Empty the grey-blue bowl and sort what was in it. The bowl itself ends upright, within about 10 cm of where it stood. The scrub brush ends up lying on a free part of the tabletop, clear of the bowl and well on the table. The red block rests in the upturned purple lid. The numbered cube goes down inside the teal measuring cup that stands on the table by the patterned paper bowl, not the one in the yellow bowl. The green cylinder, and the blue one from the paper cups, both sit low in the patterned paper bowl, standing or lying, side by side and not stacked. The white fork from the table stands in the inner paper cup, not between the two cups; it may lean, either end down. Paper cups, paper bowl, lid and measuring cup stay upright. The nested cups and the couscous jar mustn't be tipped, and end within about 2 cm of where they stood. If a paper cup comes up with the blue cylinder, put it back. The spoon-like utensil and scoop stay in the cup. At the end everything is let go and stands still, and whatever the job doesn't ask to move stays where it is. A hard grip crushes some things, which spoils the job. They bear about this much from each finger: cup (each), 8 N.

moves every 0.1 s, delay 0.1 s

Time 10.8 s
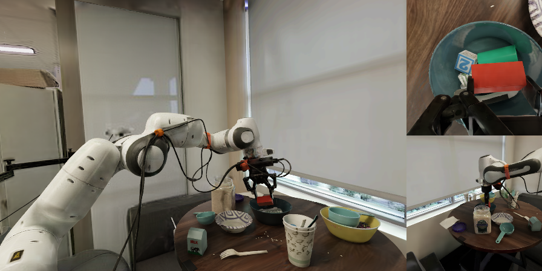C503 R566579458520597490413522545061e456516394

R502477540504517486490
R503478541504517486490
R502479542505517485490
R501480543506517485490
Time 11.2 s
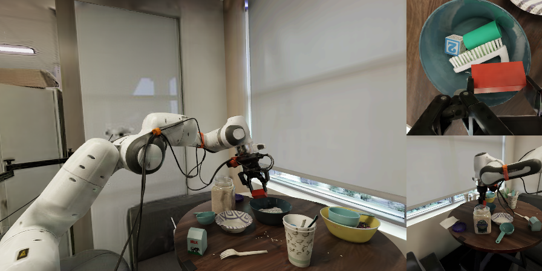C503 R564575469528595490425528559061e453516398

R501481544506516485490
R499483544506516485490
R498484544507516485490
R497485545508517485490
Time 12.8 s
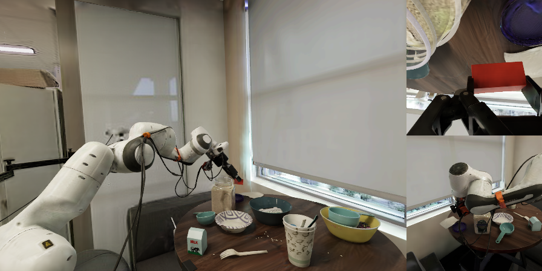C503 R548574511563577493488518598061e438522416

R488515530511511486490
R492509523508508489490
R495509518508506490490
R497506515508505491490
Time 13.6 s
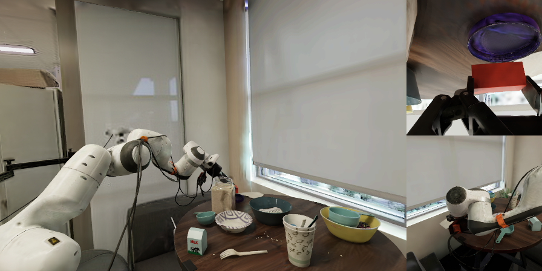C503 R545586517572569494506503600061e434525421

R498499512503501494490
R499498512503501494490
R499498512503501494490
R499497513503501494490
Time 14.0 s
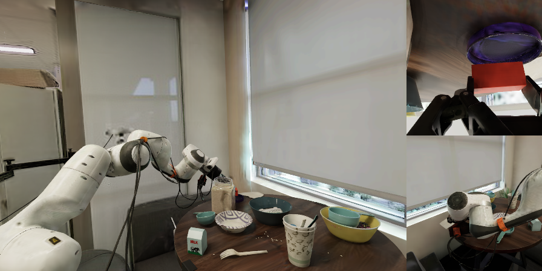C503 R545589517573568494508500600061e433525421

R498495513502500494490
R498492514501499495490
R497490514501499495490
R498489514501499496490
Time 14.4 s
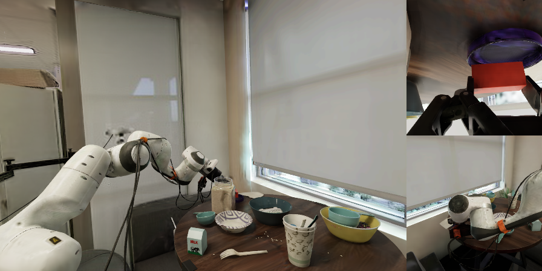C503 R545591517574567494510499600061e433525422

R498489514501499496490
R498489514501499496490
R498490513501499496490
R499492511500500497490
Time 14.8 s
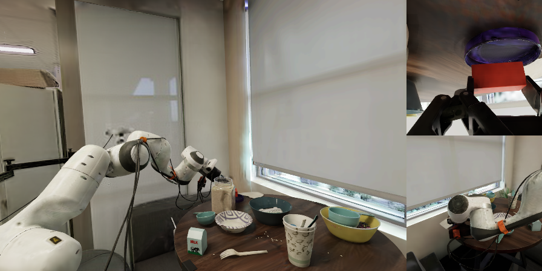C503 R544590518575566495509498600061e432525422

R502495507
R503499503
R503501499
R502501497
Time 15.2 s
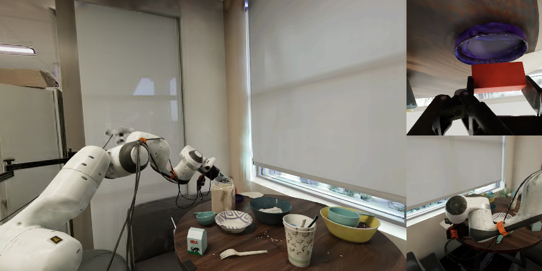C503 R544588521577564496508497600061e432526423

R500500497
R500499497
R499500498
hold
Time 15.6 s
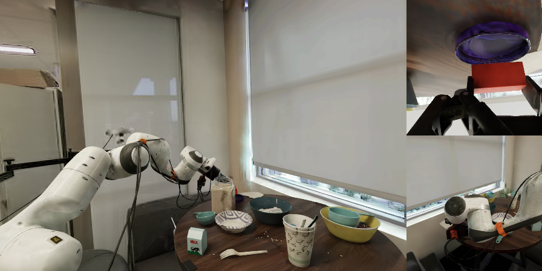C503 R544588521577564494509498600061e432527423

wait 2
R500508501502498501490
R501513503503497500490
R502516504504497500490
R502518503504497500490
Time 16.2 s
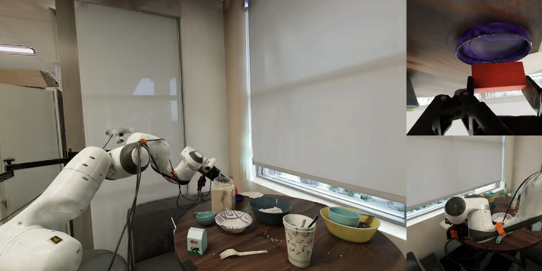C503 R545589520577564495509497600061e432528424

R502516502503497500490
R501514501502497500490
R501511501502497500490
R501510501502498500490
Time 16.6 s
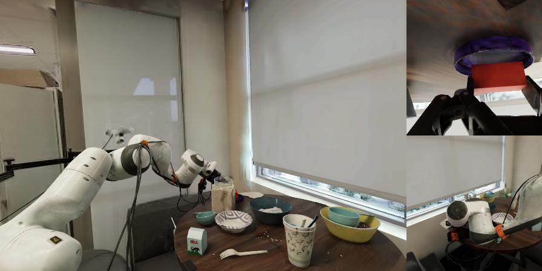C503 R545593521577564496508496600061e433529424

R501510501502498500490
R501510501502498500490
R500508501502497499490
R500505502502497499490
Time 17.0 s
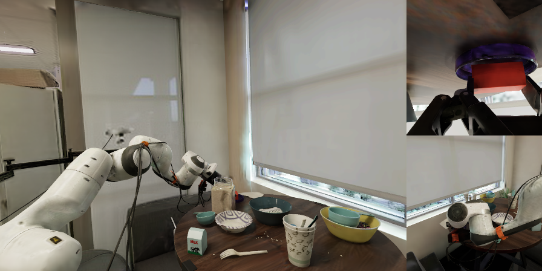C503 R546596520576564496509496600061e433529424

R500504501502497499514
R500502501502498500511
R500502501502498500511
R500501500501498500505
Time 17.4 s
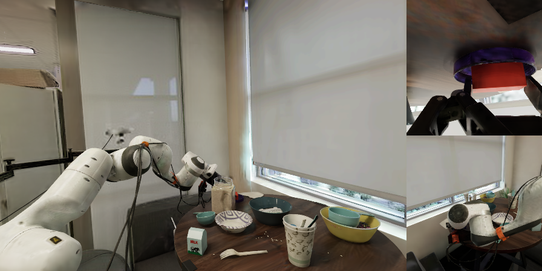C503 R546596521577564497508495600069e433529424

hold
R499500498
R498498498
R498497498
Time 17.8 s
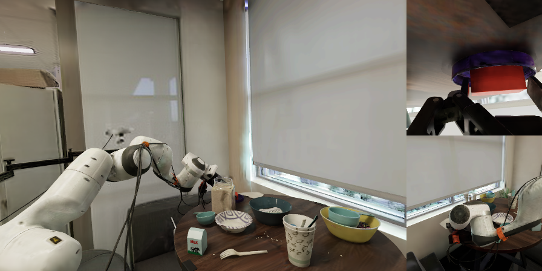C503 R546597521577564499506495600072e433529424

R498497499
R498498499
R498500500
R498501500
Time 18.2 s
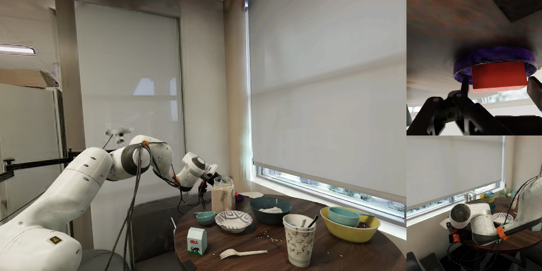C503 R546596521577564499506494600072e433528424

R498501501
R498501501
hold
hold
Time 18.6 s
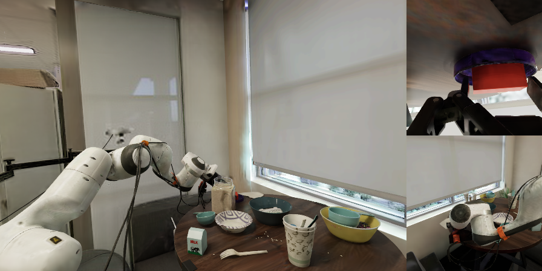C503 R546597521577564499506495600072e433528424

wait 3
R501489500
R502479500
R505463501501500504500
R507451501502500509500
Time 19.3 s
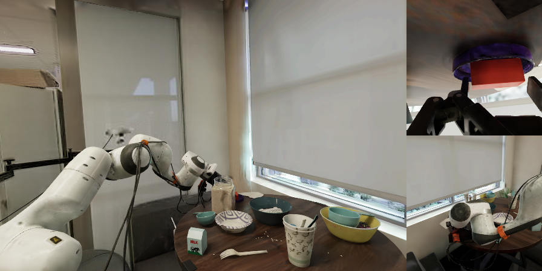C503 R546594521577564500506494600072e433527423

R515446498503500514460
R522446497503500517460
R527458491503500517460
R528471488503499515467
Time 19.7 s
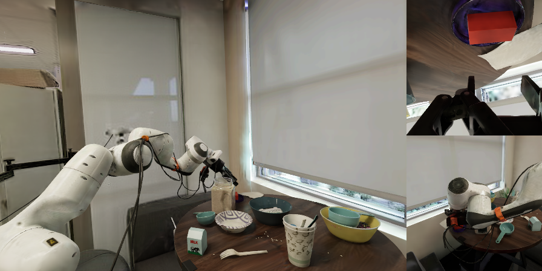C503 R549577519570572501507491599054e437524419

R526487484503499514477
R524497482503499514487
R521503479503499514500
R520505477503498514500
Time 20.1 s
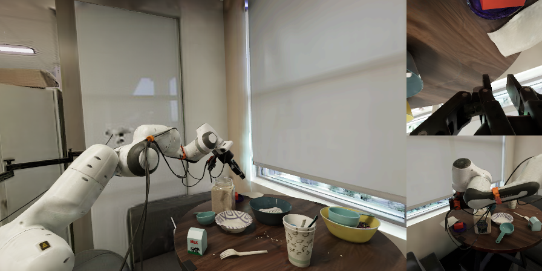C503 R557569512560580503509489599026e443525415

R517507474503498514500
R515507471503498514500
R512507469503499514500
R509506468503499515500
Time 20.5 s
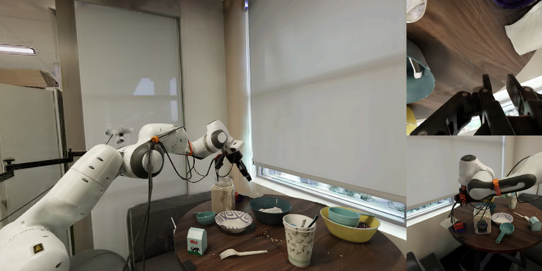C503 R563570504552585506510488599026e449525411

R506506467503499515500
R505507466503498515500
R504508466503498515500
R504509465503498515500
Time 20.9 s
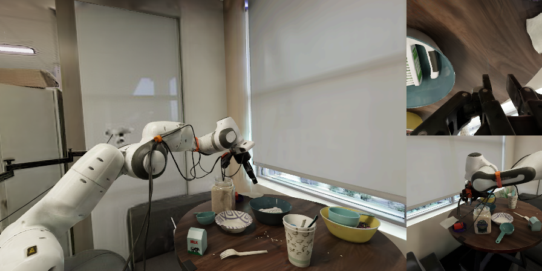C503 R568571494542591507512486598026e453523406

R503511464503498515500
R503511465503499515500
R504512465504499514500
R504511468504498513500
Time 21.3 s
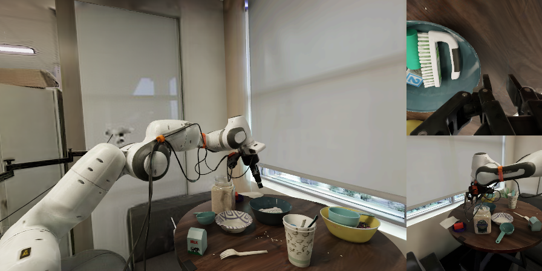C503 R571573483531595509514486598026e456523402

R502509477503498511500
R501509481503498510500
R501508486503498508500
R503508489503498507500
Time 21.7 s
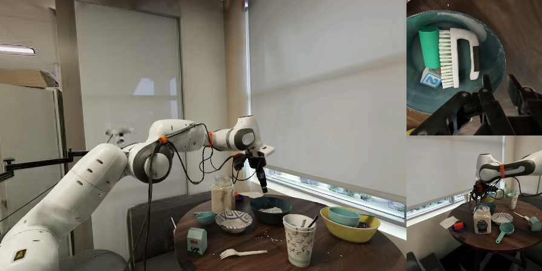C503 R573576474524597510515486598026e459523398

R504508490503499506500
R503508492503499506500
R504509495502499505500
R504511497502498505500
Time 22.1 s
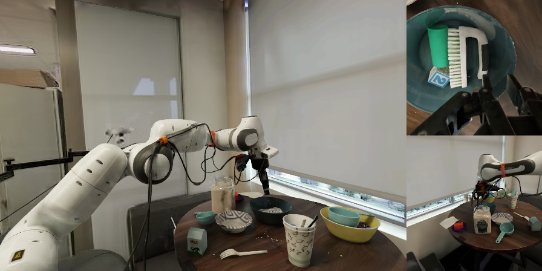C503 R574577471521597510515486598026e460523397

R505513499502498504500
R507514500503498503500
R507512501503499503500
R507509502503499503500
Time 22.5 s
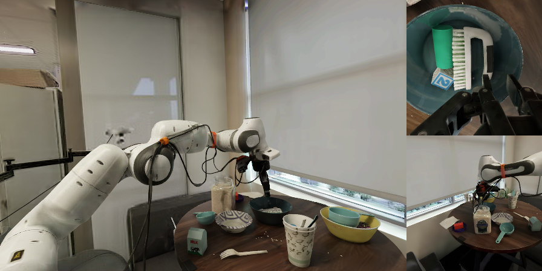C503 R574579470520598510515487598026e461523396

R506506503504499502500
R506505503504499502500
R506504503504499502500
R506504503504499502500
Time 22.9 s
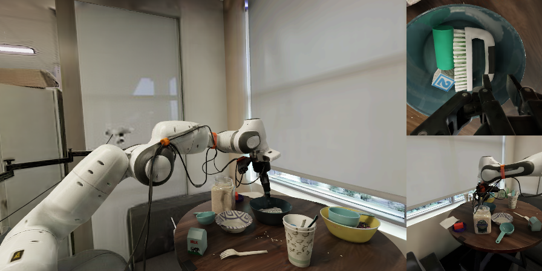C503 R574580469519598510515487598026e461524396

R506503503503499502500
R506501503
R503500502
R500499502
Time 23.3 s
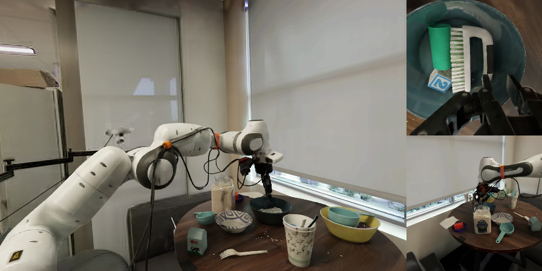C503 R576581470518598513515484598026e463526396

R498498501
R498498500
R498499499
hold
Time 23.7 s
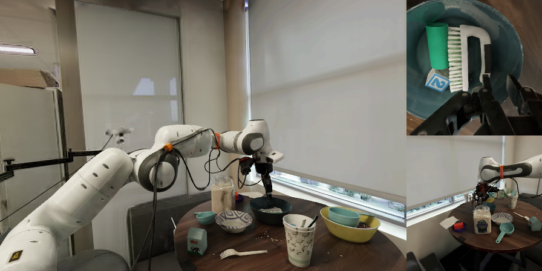C503 R576581470517598513515484598026e463528397

hold
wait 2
R499510499499499499500
R498520499
R498529499
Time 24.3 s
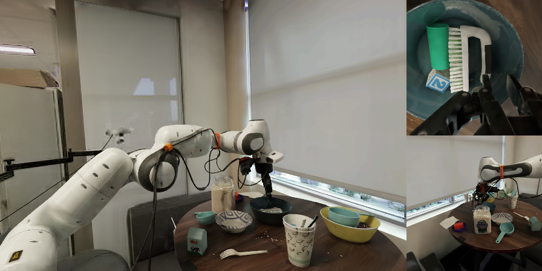C503 R575582470516598513514485598026e463528397

R499531500
R499525499
R499519499
R499515499
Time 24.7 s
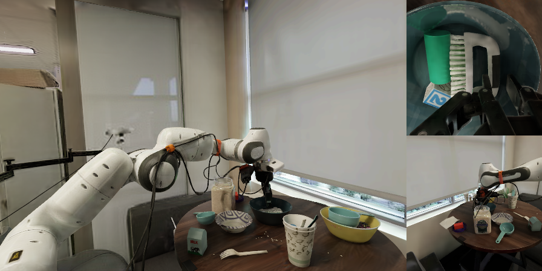C503 R575591470516598512514485598026e463528397

R499509499
R499507499
R499506499
R499506499
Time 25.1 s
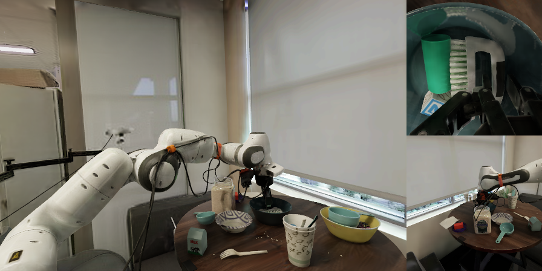C503 R575595470516598512514485598026e463528397

R499507499
R499507499
R499508498
R499506498499499498492
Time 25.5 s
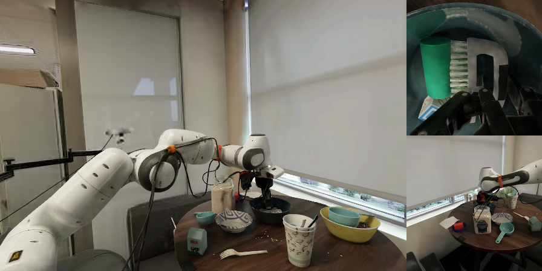C503 R575597470516598512514485598026e463528397

R499505498499499498493
R499503498499499498494
R499503498
R499503498
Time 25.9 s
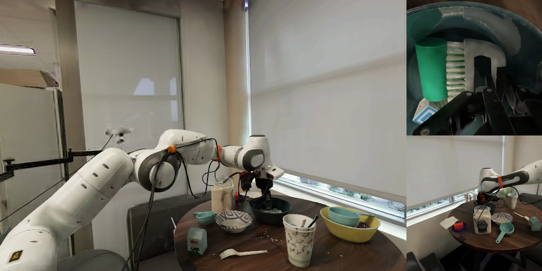C503 R575598470516598512514485598019e463528397

R499503498
R499503498
R498502497
R498502497
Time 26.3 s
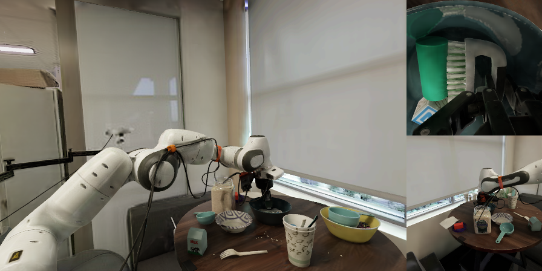C503 R575598471517598513513485598019e463527396

R498502497
R498502497499500500481
R498502497499501501481
R499502498499501501482
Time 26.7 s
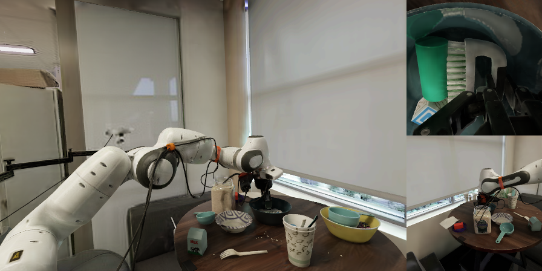C503 R575598470518598513512485598018e462526396

R500501498500501501482
R500501498500501501482
R500501498
R500501498
R500501498
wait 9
R500491502
R500480506
R500472509
R500463512
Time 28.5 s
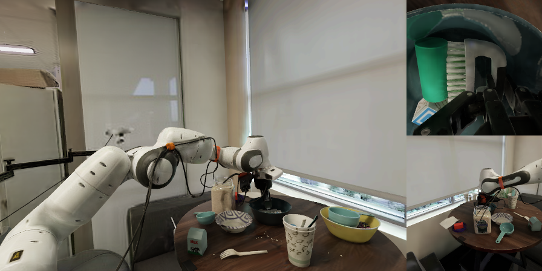C503 R574598470517598512512486598018e462526396

R504460506500500499490
R508461497500500498490
R513464486499500496490
R515465478499499496490
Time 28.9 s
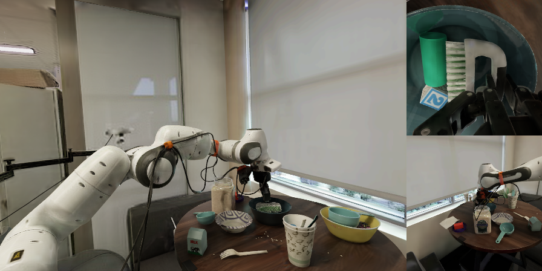C503 R574590471518598511512486598018e462525397

R516466473499498496490
R515467470499497497490
R515469468499496497490
R514470467499496497490
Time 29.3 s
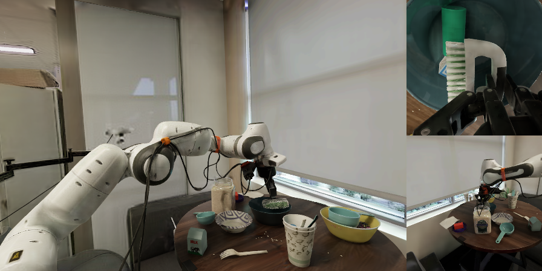C503 R579583463522597510510488599018e461523394

R514472468500496497490
R514473468500497497490
R515475469500497497490
R517476469500497496490
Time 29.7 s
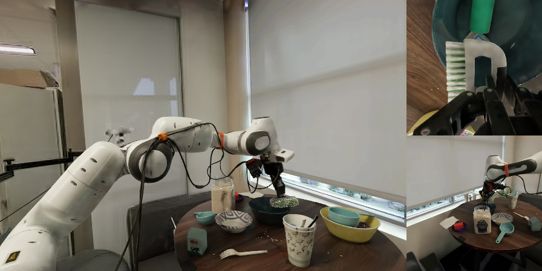C503 R584578453525597509507489599018e462520390

R518478470500496496490
R519479470500496496490
R520480470501497496490
R521481470501497496490
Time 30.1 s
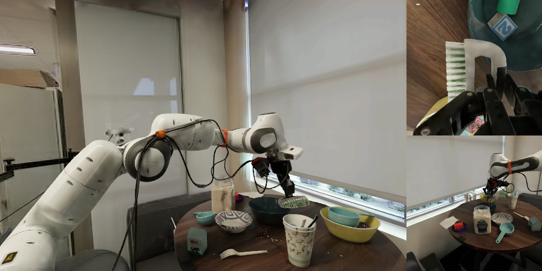C503 R589574442526596507505491599018e462518387

R522482470502497496490
R522483471503497497490
R522484471505498497490
R522485472507498498490
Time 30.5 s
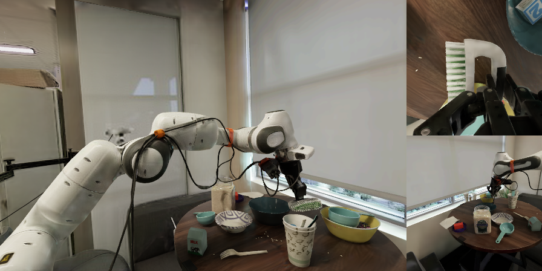C503 R594573431528596506504493600018e463518383

R521486473508498499490
R521487474509498500490
R520489475509498500490
R519491475510498501490
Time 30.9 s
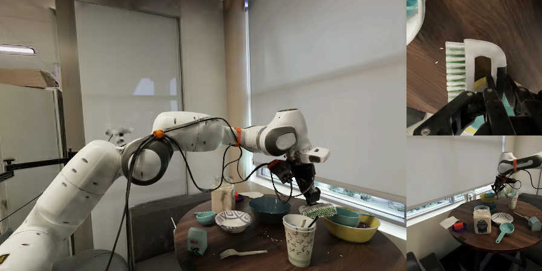C503 R598573419527596509504490599018e465518378

R517495476510498501490
R516498475510498502490
R513500475511499503490
R511502475511500504490
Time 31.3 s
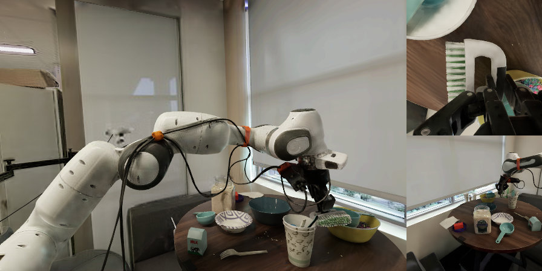C503 R601575408525596514505484599018e467519373

R508503476511500505490
R506504476511501506490
R503505478512501506490
R502506479512502507490
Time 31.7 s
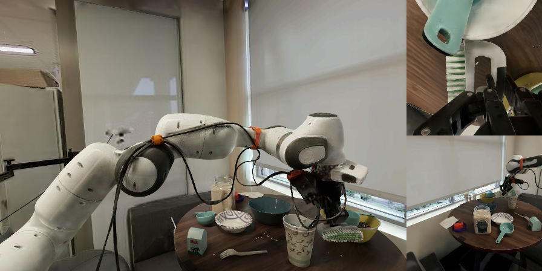C503 R601580398519596520509479597018e469520368

R499508480513502507490
R497509481513503507490
R495511483513503507490
R494511487512503507490
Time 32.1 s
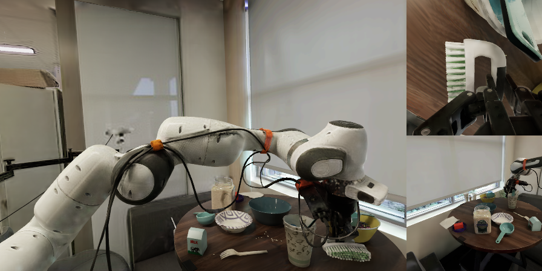C503 R598586389511596526515472595018e471522363

R495506493510502505490
R498505500509501503490
R501503505508500502490
R503503507507500501490
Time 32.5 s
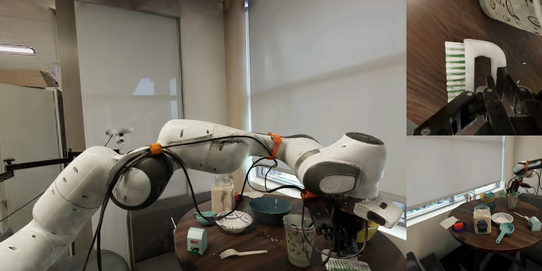C503 R595592384506595531521468593018e471522359

R504501506506500500490
R506498506506500500490
R508497505506500499490
R509497505506500498490
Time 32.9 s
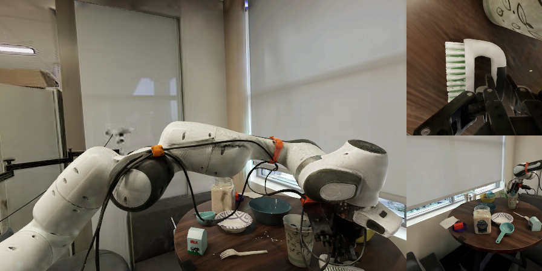C503 R594596384504595532522468592018e472523359

R509498505506500498490
R509500506505500498490
R509500506505500498490
R509500506505499498490
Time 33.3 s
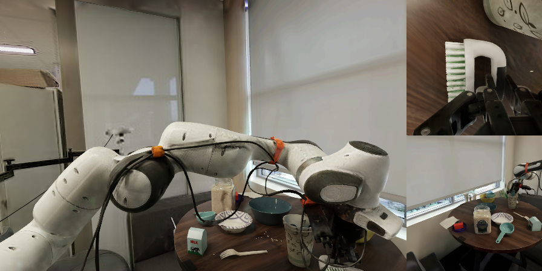C503 R594596384503594533522467592018e472523359

R509500506505499498514
R509500506505499498511
R509500506505500498511
R511498505505500497500
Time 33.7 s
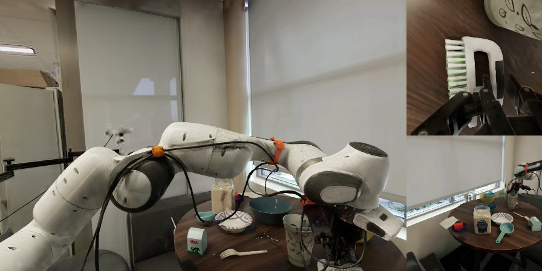C503 R594597384503594533522467592027e472523359

R511494504504500497500
R509492502503500497500
R507493501
R506495501
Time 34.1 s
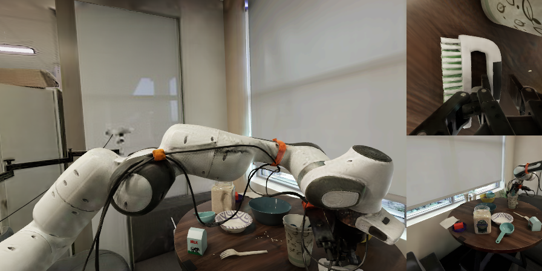C503 R595597385504593536522463591028e472524358

R504498501
R502500501
hold
hold
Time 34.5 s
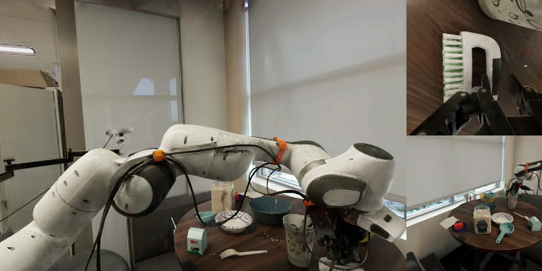C503 R596596385506593537521463590028e473524358

hold
hold
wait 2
R498490497
R497480493
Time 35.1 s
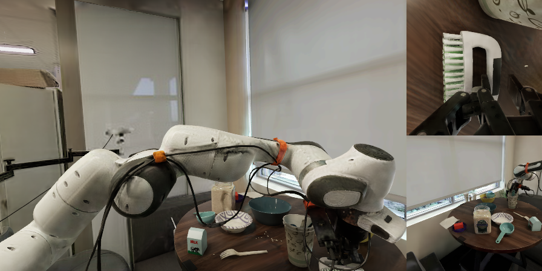C503 R597596385506593537521462590028e473525358

R495466489
R491456486
R486444487499500503514
R482436490499500503514
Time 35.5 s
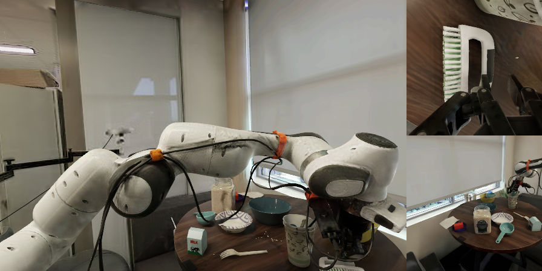C503 R598588384507592538520462590030e472524357

R477434498498501503511
R474435504497502503500
R471443513494502502500
R470450520490501502500
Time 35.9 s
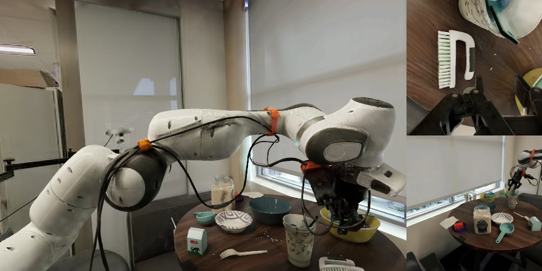C503 R594568384507592538519461590042e470520357

R471463524488501502500
R471473524487501502500
R473484523487502502500
R474491521487502502500
